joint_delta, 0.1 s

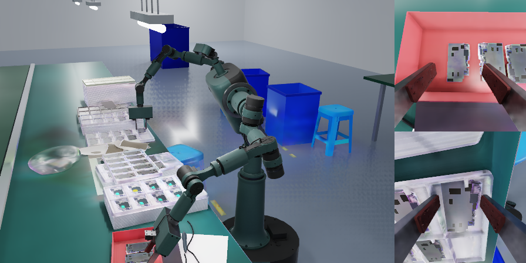R joints 38 54 108 67 139 -38 -92, 649 -567 35, 1 -1 -100, -100 -6 -1, 54. L joints -38 2 26 -75 -105 42 18, 641 814 76, 54 1 -84, 2 -100 0, 60. Base. Head 11 62. Camera 642 1836 871, -14 -93 -34, -99 15 0

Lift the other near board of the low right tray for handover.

R496500501498500500500499 L500500500500500500500499 B500500500
